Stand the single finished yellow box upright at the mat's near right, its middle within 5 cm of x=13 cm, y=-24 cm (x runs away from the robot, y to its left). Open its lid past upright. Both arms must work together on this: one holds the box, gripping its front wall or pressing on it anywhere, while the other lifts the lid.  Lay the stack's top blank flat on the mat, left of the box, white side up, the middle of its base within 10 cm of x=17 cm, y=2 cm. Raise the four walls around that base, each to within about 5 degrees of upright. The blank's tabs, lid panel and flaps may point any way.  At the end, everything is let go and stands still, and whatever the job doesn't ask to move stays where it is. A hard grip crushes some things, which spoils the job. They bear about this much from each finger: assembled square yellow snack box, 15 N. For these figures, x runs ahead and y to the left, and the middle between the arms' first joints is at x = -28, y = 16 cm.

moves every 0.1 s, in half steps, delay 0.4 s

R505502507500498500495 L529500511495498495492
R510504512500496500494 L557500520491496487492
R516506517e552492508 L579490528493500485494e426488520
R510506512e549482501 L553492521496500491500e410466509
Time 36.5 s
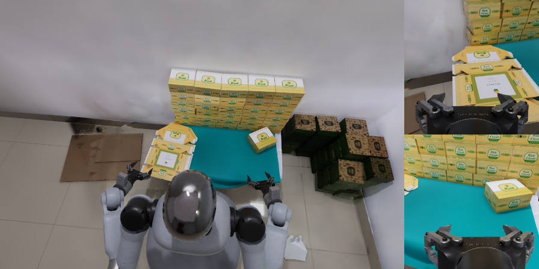C562 R581797346486554583599500517102e559760202 L422798359530557576593500464102e419766217

R507510507498496498494 L554504508491502494491
R510510510496496501494 L564502516490498488491
R513508516498496500500 L579502518490502488494
R510504512e536490507 L555502510492502491500e424478549
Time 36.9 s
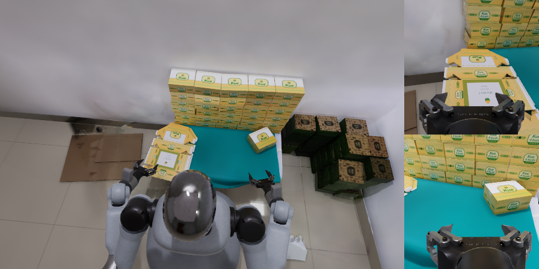C562 R583797349485553583598500518097e565761204 L431797364532558575594491467095e412767221

R510504512500498500494e542484506 L555498512494502491492e441494556
R510510512498496498494 L563500519492498489492
R513510514498496498495 L576496524491498485494
R508506511 L556494516494500491500e462510566
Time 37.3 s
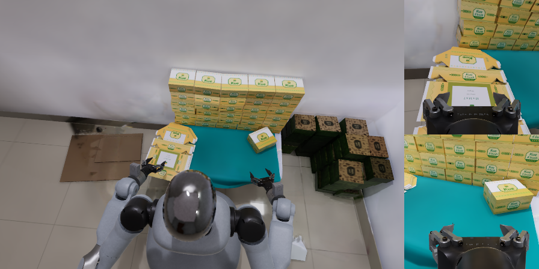C562 R585798351483554582598500520092e572760206 L442798367535560571593481470086e391760229

R509504513500496500494e538484509 L552496517494500491491e474516564
R511506514498496502494e547478511 L563498521491500487491
R517512513498496500495 L574496527491498485494
R512510508 L550496519496498491500e494524562
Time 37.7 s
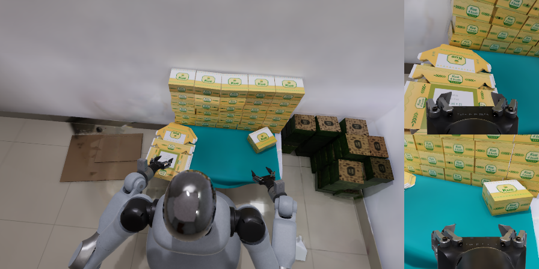C562 R587799353482555581597499523086e579758208 L453797371539562569592472473079e383763242

R508506511500498500493 L552496517496500491492e494518562
R509506515498496500494e541480515 L559502521490498490492
R514506518e550474519 L572498527489498486494
R512508510 L552496519496500489500e503518560
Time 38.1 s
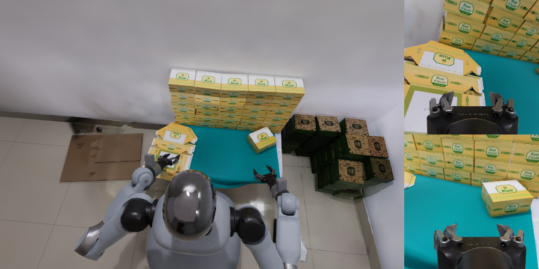C562 R589800356479555581597500525080e586756210 L465797375543562566590463477071e382770255

R510510508498496498493 L548496519496498491491e494506562
R510508512500496500493 L559502519490498490492
R514506518500496500495 L574498525489498486494
R510506512e533478514 L548498519494498491500e511510557
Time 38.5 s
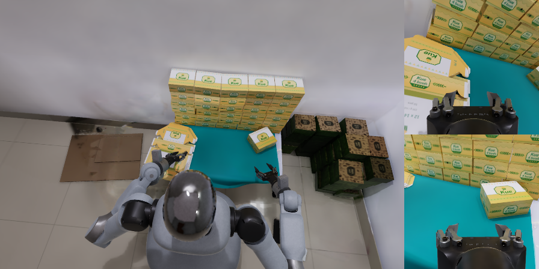C562 R591800359478555580596500526075e591753213 L475797379546563563587456480064e386777266

R510504512500498500494e538472515 L548498519494498491491e499500561
R512512510498496498494 L557502522492498489492
R515512513498496498500 L572500525491498485494
R510504510 L548500517494498491500e514504552
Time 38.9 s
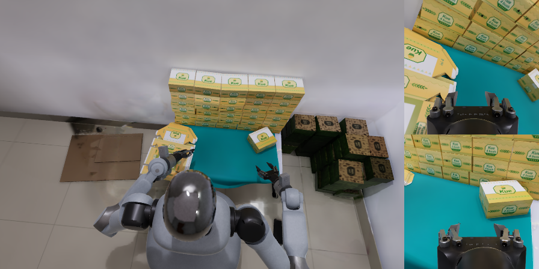C562 R593802362476556579596500529069e596752216 L487796383550562560583446485056e391783279

R509504513500498500494 L548500517492498491491e509498557
R509506515498496500494e530482521 L557502522490498490492
R514506518498496500495e535478526 L572500525489496486494
R512506510 L546500518494498491500
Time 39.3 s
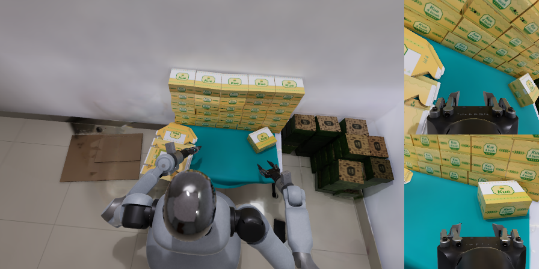C562 R596803364475557578595500531064e602749219 L499795387554560558579439490048e396786289

R512508510500498500493 L548500517494498491491e525504536
R511506514500496500494 L559500523491496487492e536506542
R516508517498496500496 L572500525489498486494
R510504512e520486519 L548502515492498491500
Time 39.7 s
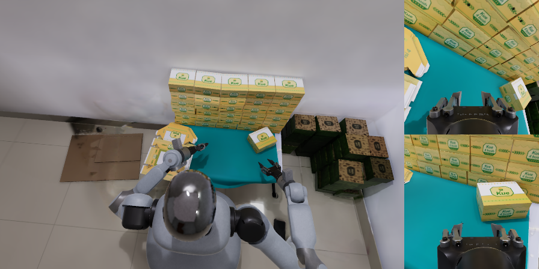C562 R597803367473557577594500533058e606747223 L510795392558560556574433495040e403788298

R510504512500498500493e519484517 L546502518493498493492
R510508512500496498493 L559502521492496489492
R513510514498496498495 L570500525489496486494
R508504511 L546502516492498491500
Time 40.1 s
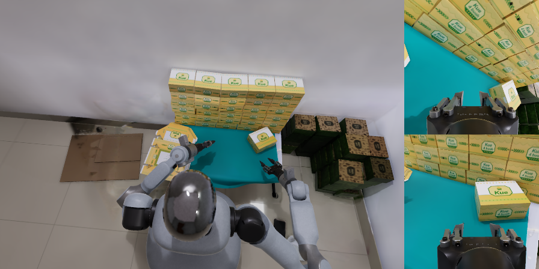C562 R600805369471557577594501535053e609746226 L521795396562558554568427501032e411790305

R510504512500498500494 L546500520494498491491e522494532
R511506514500496500494 L559500523491496487492e527492538
R513506516500496500495 L570502525489498486494
R510504512 L548502515492498491500
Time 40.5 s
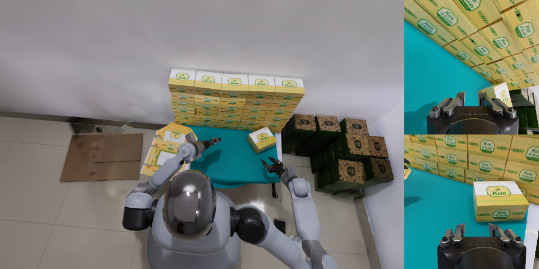C562 R601806372470558576593500537046e613743230 L532795400565556552562422507025e421792309

R510504512498498500493 L546502518492496491492
R509506515498496500494 L559500521491496487492e522484543
R514506518 L572500525489498486495e522478553
R510504510 L543506520495500495500
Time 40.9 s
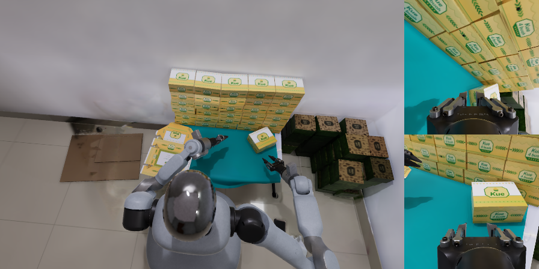C562 R603806374468558575592500539041e615743233 L543794404568553550555417513017e428791316

R504504511 L546504518495498493500
R499506516500498500500 L559506523491496487500e529484533
R498508521 L570506525489496486500e533478543
R501504514 L541510521493498495500
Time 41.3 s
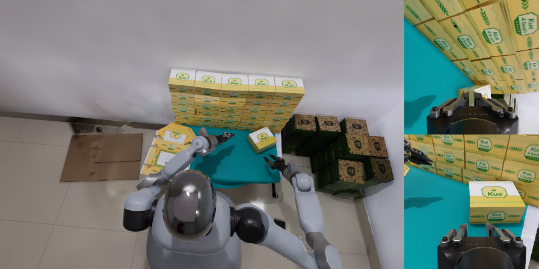C562 R605807377467559574591501541035e618742237 L554794408572550548548414519009e433789322

R501504514 L544514516498500498491
R499506516 L554520524500498498491e527474538
R499508518 L562526525e529468545
R501506514 L538522519
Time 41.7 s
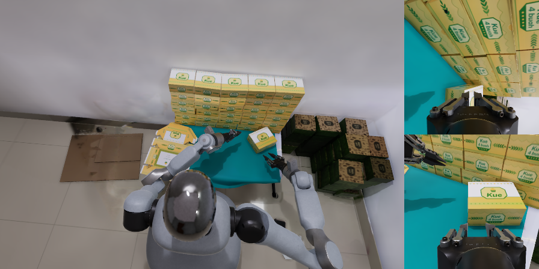C562 R605809380466559573591501542035e619742240 L565794413575547547540412525009e439786328

R500504512500498500495 L531518514
R500502512500498500495 L531518514e514474530
R500502510 L531518514e509470537
R500502508 L521518514
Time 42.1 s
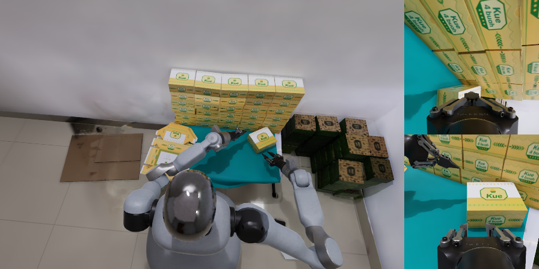C562 R605810382466559573591501542035e620742243 L575797417575546547539411526000e445781334

R501502506 L516514511
R503502506 L516510507e503476526
R503502506 L512508508
R501500506 L507508507
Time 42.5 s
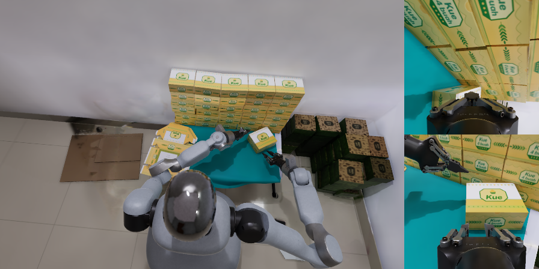C562 R604811384465559573590501543031e621742245 L581800420575546547539411526000e448777339

R501500506 L509508504
R501502504 L511504504
R503502504 L509504506
L507504505
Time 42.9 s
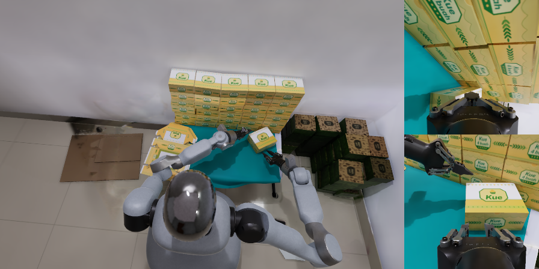C562 R604811385465559573590501543031e621743246 L584802421575547547539412526000e449774342

L502502502
hold
hold
hold
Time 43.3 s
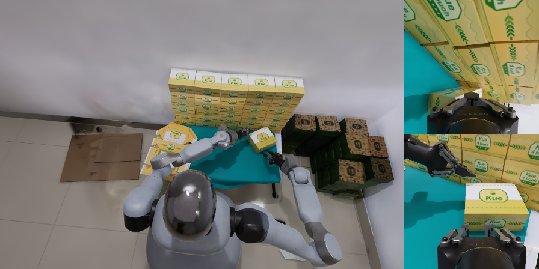C562 R604811386465559573590501543031e621743247 L586803422575547547539412526000e450770346

R499500504 L500510502
R497500507 L501518504
R497500507 L499522504
R499502506 L498516502
R499502504 L500512502
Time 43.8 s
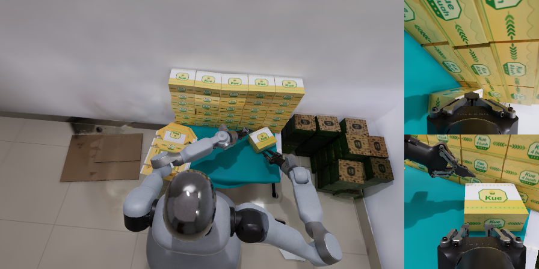C562 R604811386465559573590501543031e621743247 L586803422575547547539412526000e450770346

R499502504 L502514500e498488511
R499500504 L500512500e496486513
R497500507 L498510500
R498502509 L500510498
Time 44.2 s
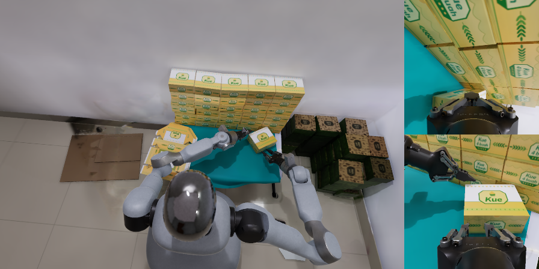C562 R604811387465559573590501543031e621743248 L586806423575547547539412526000e450769347

R497502507 L501506496
L501504496
Le499494506
Le499492506
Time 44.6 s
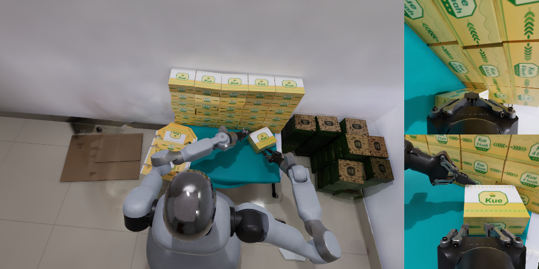C562 R603811389465559573590501543031e621744249 L586808422575547547539412526000e449767349

hold
hold
R499500504
R496500509
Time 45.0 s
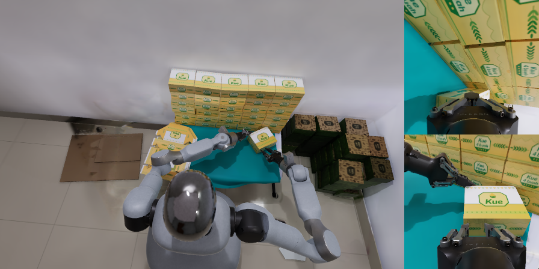C562 R603811389465559573590501543031e621744250 L586809422575547547539412526000e449767349

R496500509
R496500509
R496500509
R496498509
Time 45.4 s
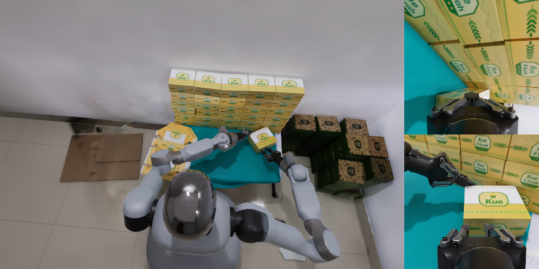C562 R603812390465559573591501542031e621744250 L586809422575547547539412526000e449767349

R500500500
R500500500 L502504498
L502504498
L502504498
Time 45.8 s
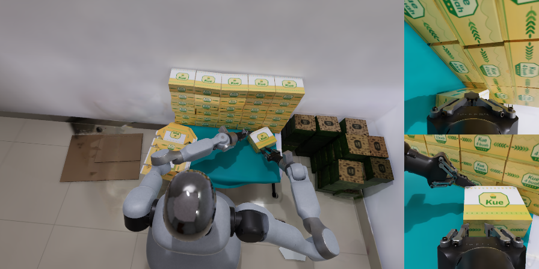C562 R602812391465559573591501542031e621745251 L586808422575546548539411526000e449767349

hold
hold
R498496500
R498494502
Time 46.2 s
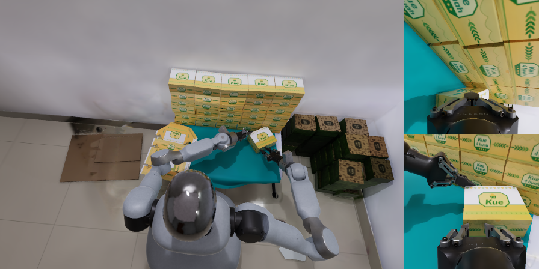C562 R603812391465559573591501542031e621745252 L586808422575546548539411526000e449766349

R498488502
R496484503
R496480503
R496480503
R495474505
R495470505
R493464507
R493464505
